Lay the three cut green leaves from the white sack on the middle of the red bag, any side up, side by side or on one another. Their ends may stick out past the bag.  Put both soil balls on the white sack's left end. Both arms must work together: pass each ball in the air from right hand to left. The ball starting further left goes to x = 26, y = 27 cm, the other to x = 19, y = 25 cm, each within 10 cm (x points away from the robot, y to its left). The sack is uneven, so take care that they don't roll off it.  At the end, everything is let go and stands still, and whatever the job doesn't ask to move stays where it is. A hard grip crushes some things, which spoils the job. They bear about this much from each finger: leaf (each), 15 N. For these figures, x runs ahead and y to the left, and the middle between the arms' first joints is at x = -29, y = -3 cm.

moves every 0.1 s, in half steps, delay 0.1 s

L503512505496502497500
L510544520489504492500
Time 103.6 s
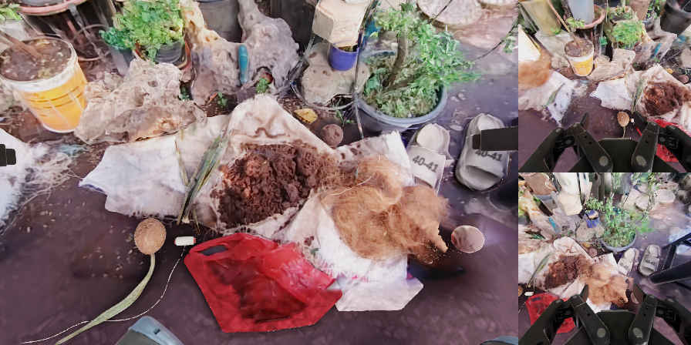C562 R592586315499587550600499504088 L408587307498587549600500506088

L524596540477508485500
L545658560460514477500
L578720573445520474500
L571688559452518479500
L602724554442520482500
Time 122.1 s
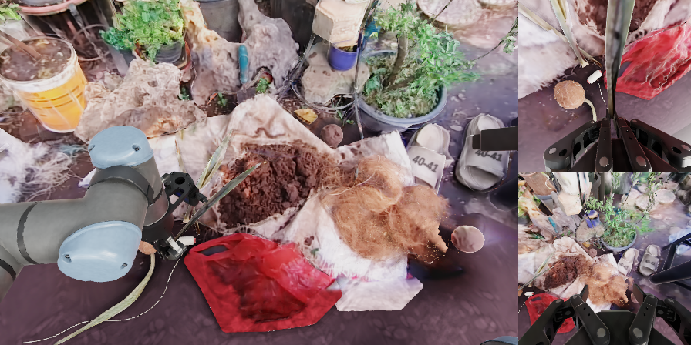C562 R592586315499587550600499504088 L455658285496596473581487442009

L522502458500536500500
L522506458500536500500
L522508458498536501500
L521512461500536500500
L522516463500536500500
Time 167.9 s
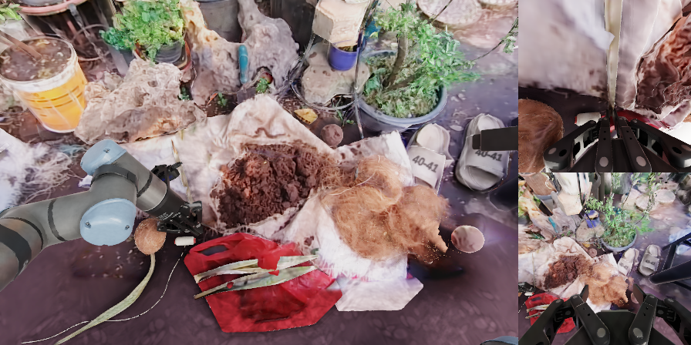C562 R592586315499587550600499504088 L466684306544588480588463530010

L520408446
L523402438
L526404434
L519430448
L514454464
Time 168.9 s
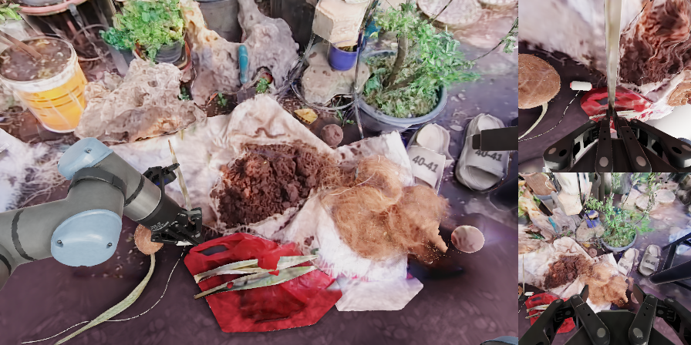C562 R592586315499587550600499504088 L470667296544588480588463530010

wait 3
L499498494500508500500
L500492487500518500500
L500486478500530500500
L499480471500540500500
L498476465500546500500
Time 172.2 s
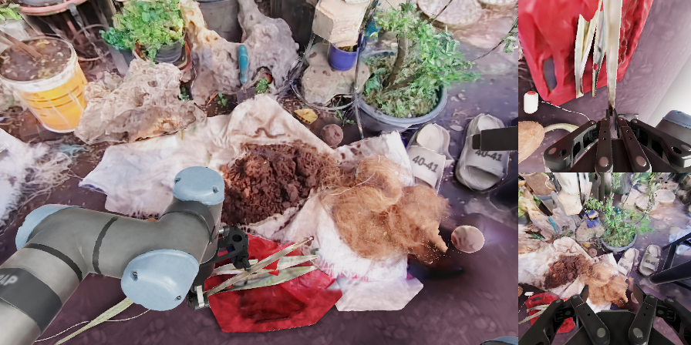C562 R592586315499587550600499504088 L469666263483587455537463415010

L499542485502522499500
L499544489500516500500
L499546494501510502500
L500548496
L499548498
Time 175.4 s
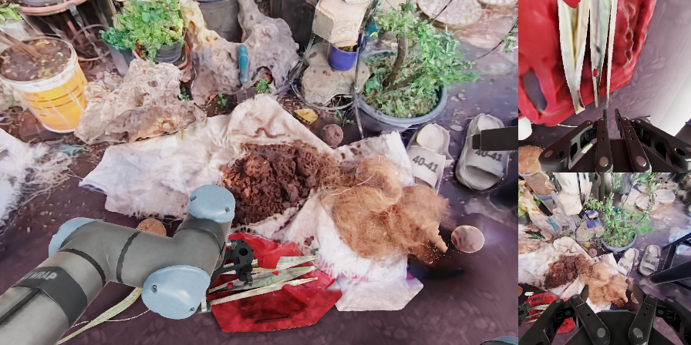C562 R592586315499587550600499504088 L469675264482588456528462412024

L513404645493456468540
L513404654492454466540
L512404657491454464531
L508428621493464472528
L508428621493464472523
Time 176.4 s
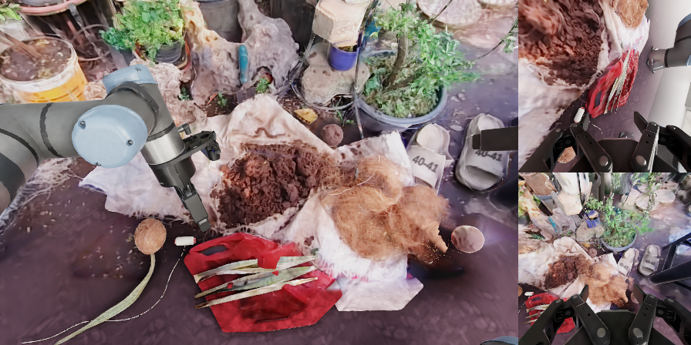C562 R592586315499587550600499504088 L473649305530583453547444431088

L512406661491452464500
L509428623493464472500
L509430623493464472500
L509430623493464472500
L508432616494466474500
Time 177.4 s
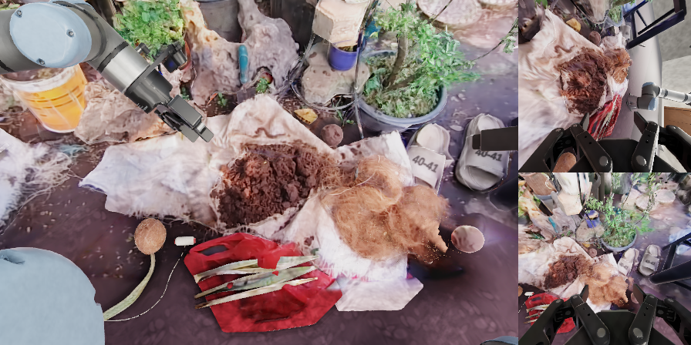C562 R592586315499587550600499504088 L477628340566567466550427453088

L499500507
hold
hold
hold
hold
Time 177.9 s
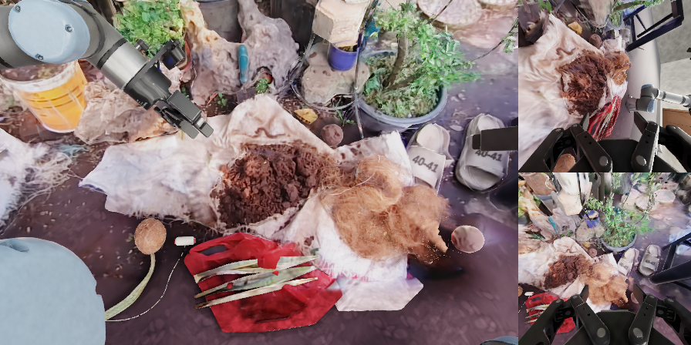C562 R592586315499587550600499504088 L476628342567566466550426454088

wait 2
R495504509
R483516533499500503500
R465536569498498505500
R445564611495498509500
R426596650493498512500
R414630683492496515500
R406666704492496520500
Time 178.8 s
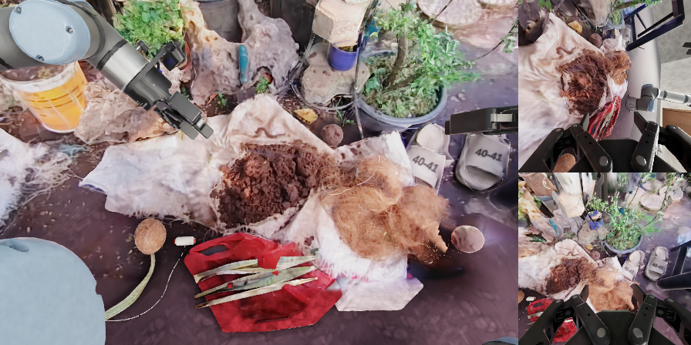C562 R586593327496587549600502505088 L476628342567566466550426454088

R427640660494498514500
R428666662493498517500
R433692658493496517500
R449658623494498514500
R450688625493496517500
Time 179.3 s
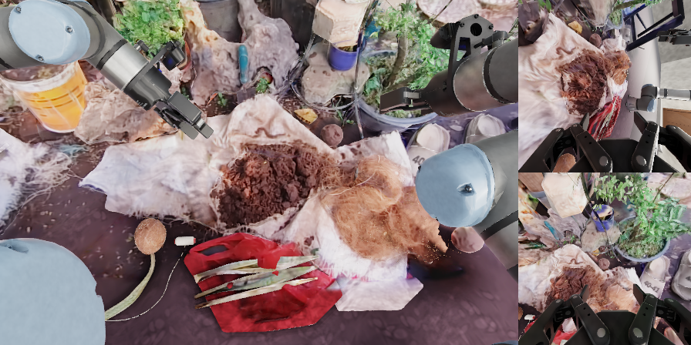C562 R574616354487588545599511506088 L476628342567566466550426454088

R454708616493496517500
R456730611494496519500
R469686582495498516500
R475684568496498515500
R481670552495498513500
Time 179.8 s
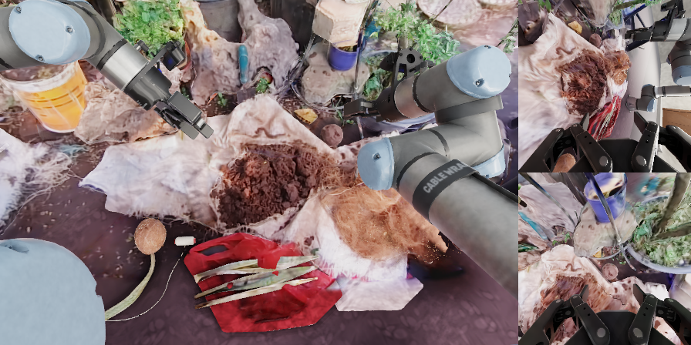C562 R567645371479588542598520507088 L476628342567566466550426454088

R484656541496498511500
R489626528495498509500
R495588516496498506500
R497554508
R499528503
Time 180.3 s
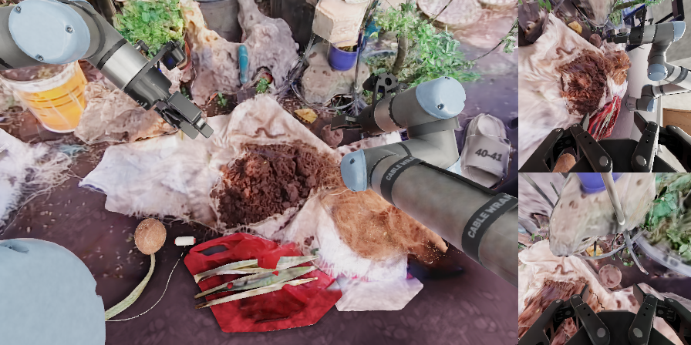C562 R565666377474588540596526508088 L476628342567566466550426454088

R501514502
R500508500
R500504500
hold
hold
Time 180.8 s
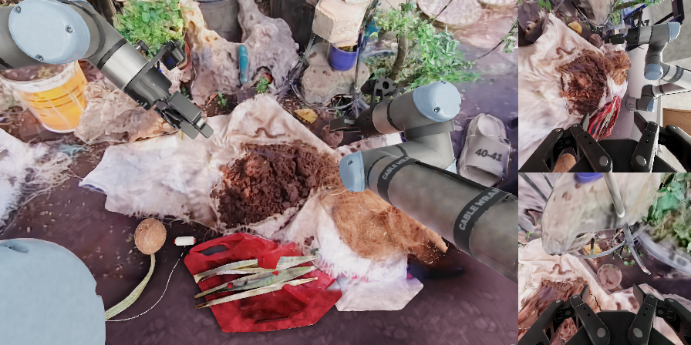C562 R564669377473588540596526508088 L476628342567566466550426454088

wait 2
R497508504
R495518509
R493528512
R490532516
R489528514
R489526514
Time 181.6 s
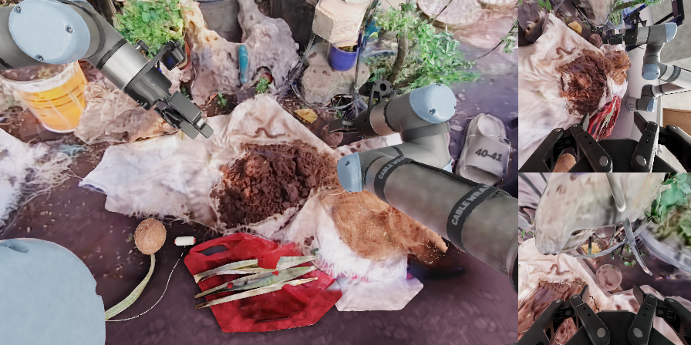C562 R564672378473588539596526508088 L476628342567566466550426454088

R491524513
R491524513
R492518511
R492518511
R494516510
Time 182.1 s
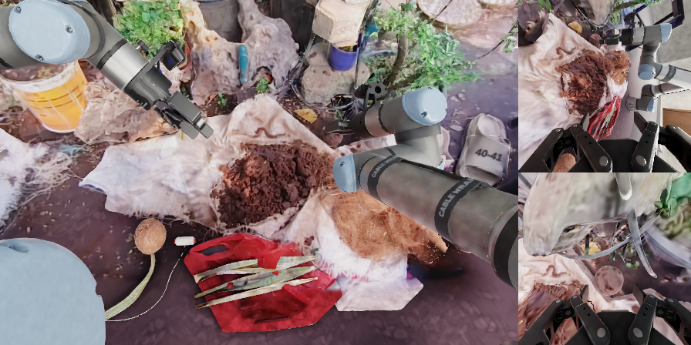C562 R563675380473588539596526508088 L476628342567566466550426454088

R494516510
R494516510
R493514508
R493514508
R493512508
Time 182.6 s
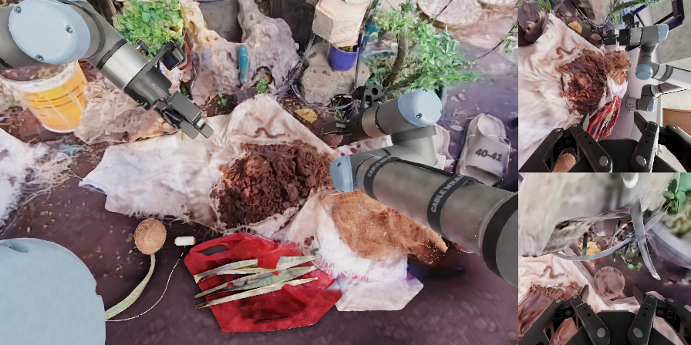C562 R562678381473588539596526508088 L476628342567566466550426454088

R495510507
R495510507
R495508507
R495508507
R496508506
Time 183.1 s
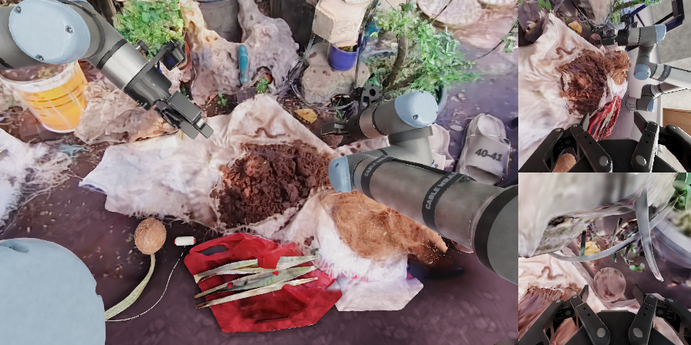C562 R562680382473588539596526508088 L476628342567566466550426454088

R496506506
R495506504
R495506504
R495506504
R495506504
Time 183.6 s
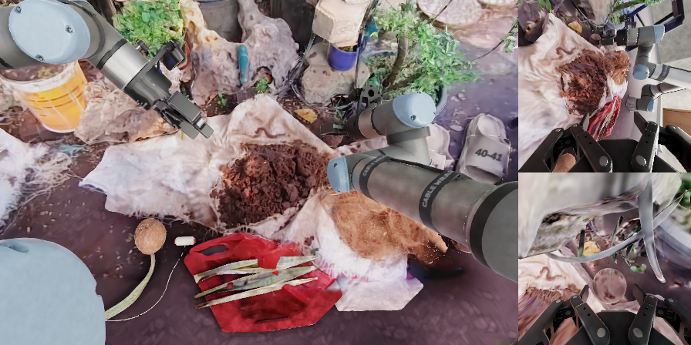C562 R561681382473588539596526508088 L476628342567566466550426454088

R496506506
R496506506
R496506506
R495504504
R495504504503500501460
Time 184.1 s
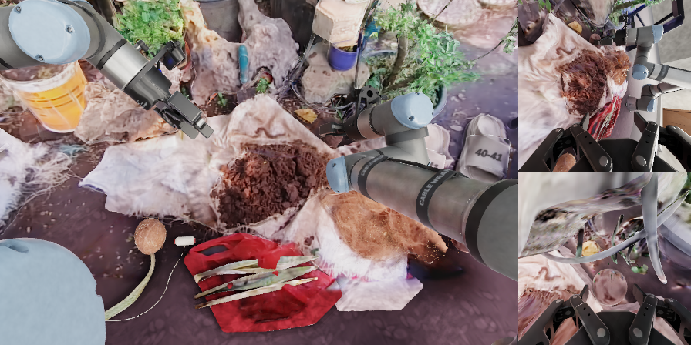C562 R561682383473588539596526508088 L476628342567566466550426454088

R497502504503500501460
R496500502501500502460
hold
R497502499500500500460
R500502500500500500460
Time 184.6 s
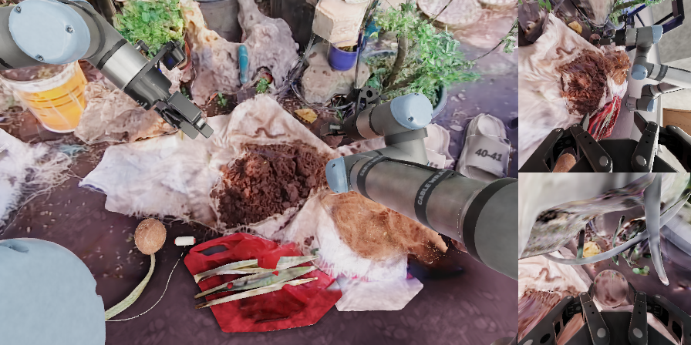C562 R560682383472587540596527508067 L476628342567566466550426454088

R500502500500500500460
R500502500500500500460
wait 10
R500486500
R500472500
R503456496
R505440496
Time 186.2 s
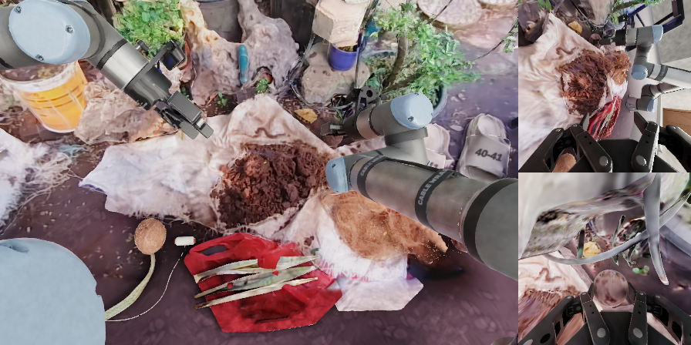C562 R561681383472587540596527508067 L476628342567566466550426454088

R510426493
R517420489
R527404482
R533392477
R540370472
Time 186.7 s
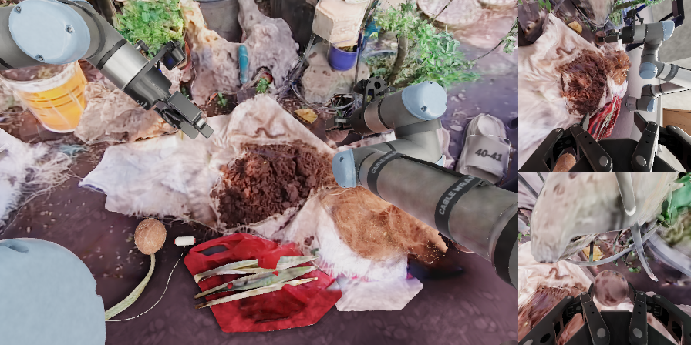C562 R562672381472588540596527508067 L476628342567566466550426454088

R545350469
R538350473
R530356479
R520392486
R512426492
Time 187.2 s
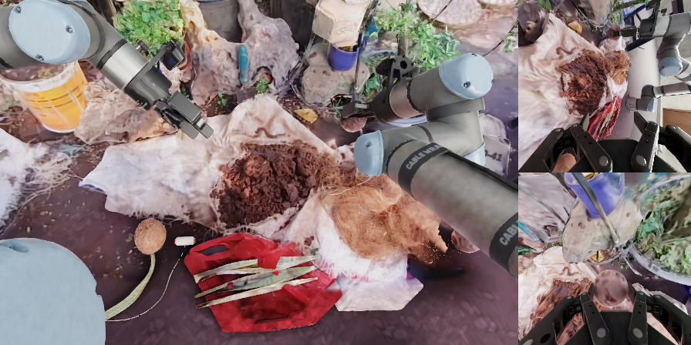C562 R568652377472588540596527508067 L476628342567566466550426454088

R507456496
R504474498
R502486499
R501496502
hold
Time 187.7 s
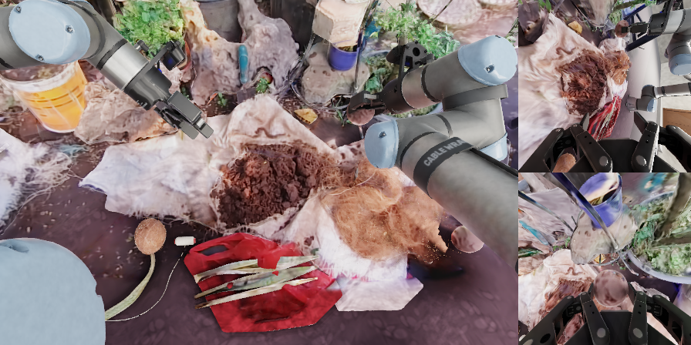C562 R569644376472587540596527508067 L476628342567566466550426454088

R499506503
R498508501
R498508501
R498508501
R499508498
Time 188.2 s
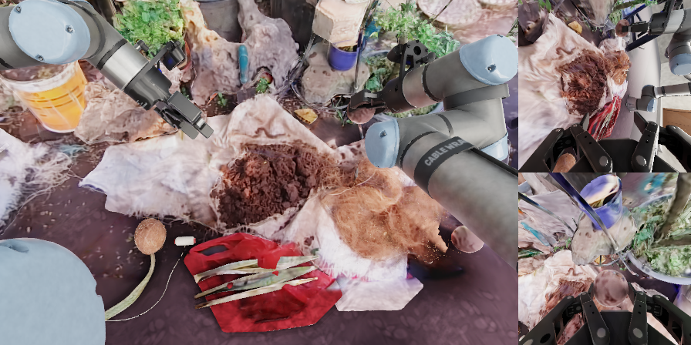C562 R569644377472587541596527508067 L476628342567566466550426454088

R499506498
hold
hold
hold
hold
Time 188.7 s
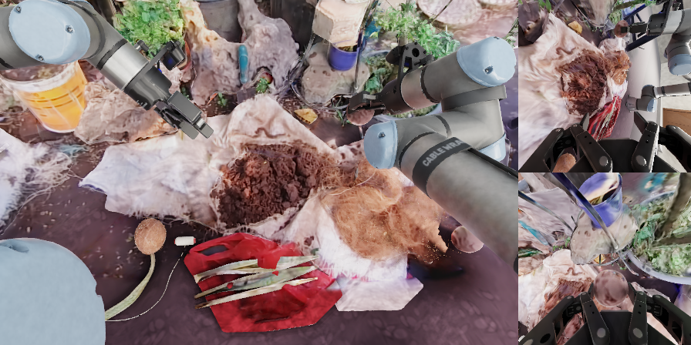C562 R569645376472587540596527508067 L476628342567566466550426454088

hold
R491498500502498499490
R467500501506492499490
R427502500514484497490
R381502498525472497490
R335502490534462497490
R295500473543452497490
R263496453549444500490
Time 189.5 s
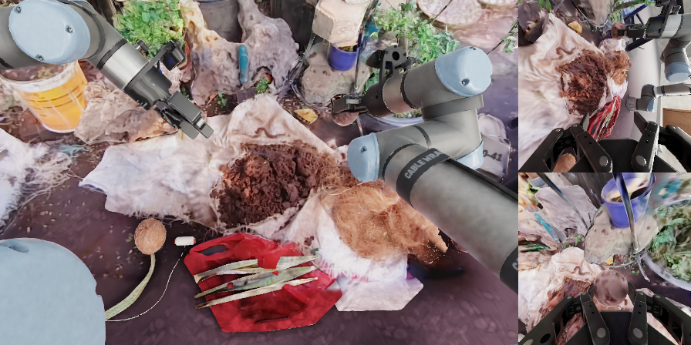C562 R556645376469584545595524520067 L476628342567566466550426454088

R245492429555440502490
R300492438544452503490
R299486416545452505490
R300480397546450507490
R295474373549448509490
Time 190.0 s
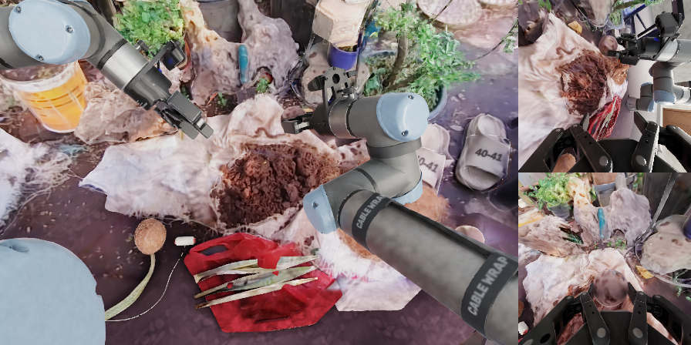C562 R523644368455571554585516550067 L476628342567566466550426454088

R298468356550446511490
R317464349549448514490
R346464355543454515490
R379468372536462514490
R416476401526472512490
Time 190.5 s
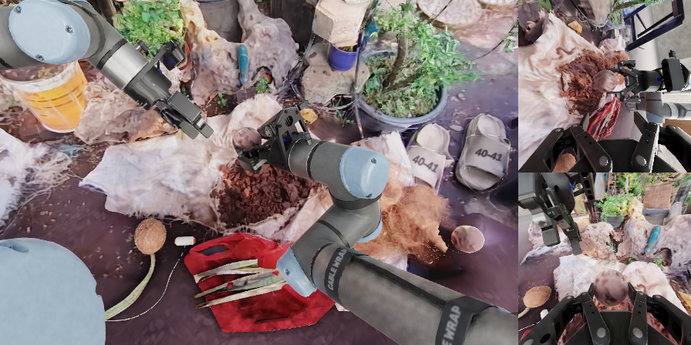C562 R494640347437555555568505573067 L476628342567566466550426454088

R448484434517482507490
R471490463511490504490
R486494480505496502490
R494498492
R498498496
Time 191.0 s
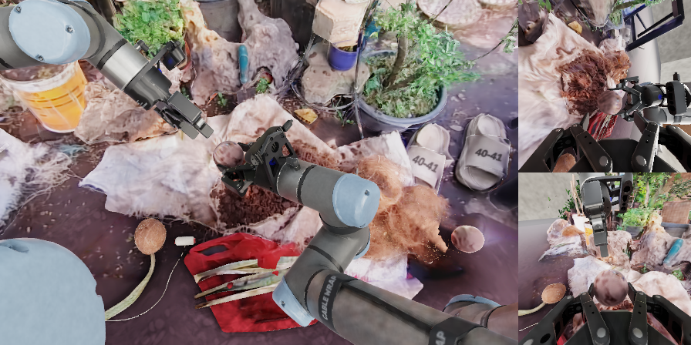C562 R486637338430547553560500580067 L476628342567566466550426454088

hold
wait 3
L509506496
L516512492
L523520489
L527522487
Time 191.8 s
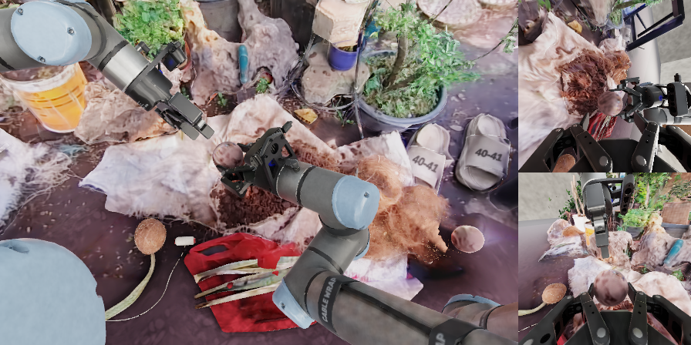C562 R486637337430547553560500580067 L477628341567566466550426454088

L529524486
L529524486
L523520489
L523518489
L522518489
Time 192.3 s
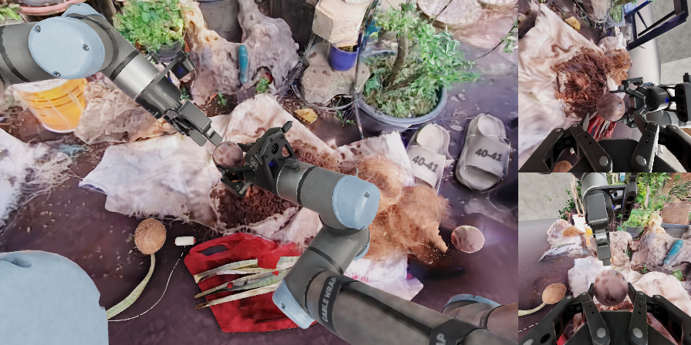C562 R486637337430547553560500580067 L481632340567566466550426454088

L520518490
L516512492
L514512493
L514510493
L514510493
